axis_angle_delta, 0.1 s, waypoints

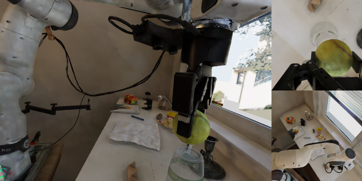R 477 -397 162, -1 0 -100, 86 51 -1, 63. Camera 303 -588 253, 30 94 -14, 95 -29 9

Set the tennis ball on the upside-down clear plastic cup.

position: 0.0 -0.2 -2.2; rotation: -0.59 -0.80 0.07 1.4; gripper: 2.3
